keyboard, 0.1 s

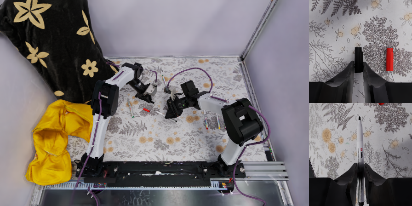R 53 896 441, -79 61 2, 40 49 77, 10. L -43 934 560, 65 69 -32, -48 5 -88, 12. Camera 972, -1 87 50, 100 2 0

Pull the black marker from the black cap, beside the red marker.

R> x9 L> x12
